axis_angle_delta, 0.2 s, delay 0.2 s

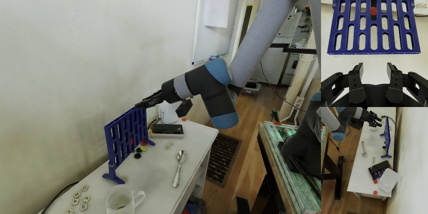R 568 78 297, 87 -5 -49, 6 100 0, 45. Camera 323 548 525, 32 -85 -42, -93 -36 1

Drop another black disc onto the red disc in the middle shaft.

position: -4.1 0.2 2.5; rotation: 0.05 1.00 0.00 24.6; gripper: 4.5
